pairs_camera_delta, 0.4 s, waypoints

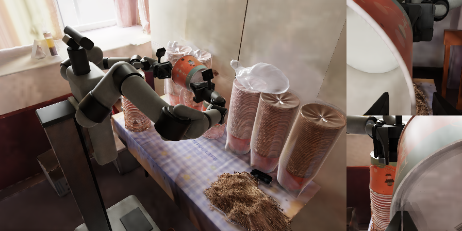R 85 -136 1054, -60 -47 65, 80 -36 49, 1. L -5 -198 1144, 63 46 -62, -78 37 -51, 32. Camera 991, 0 -80 -59

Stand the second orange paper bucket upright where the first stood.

R: position x=+0 y=+0 z=+0 grip=-1 | L: position x=+7 y=+4 z=-8 rotation rx=+0.2 ry=+0.2 rz=-0.2 grip=+1
